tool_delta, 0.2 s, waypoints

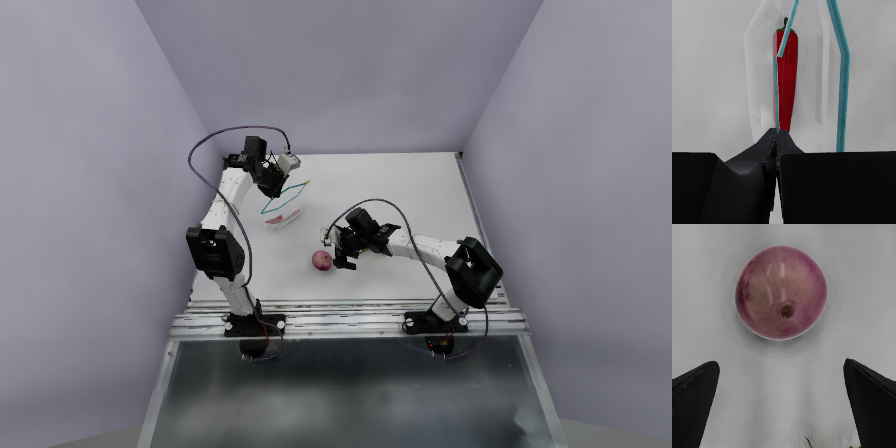R -14 855 369, -74 67 1, -6 -8 99, 88. L -222 754 563, 32 87 38, 68 7 -73, 1. Camera 951, -2 87 50, 100 2 0

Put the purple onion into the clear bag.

R491495495496502514501 L501502501497500503499
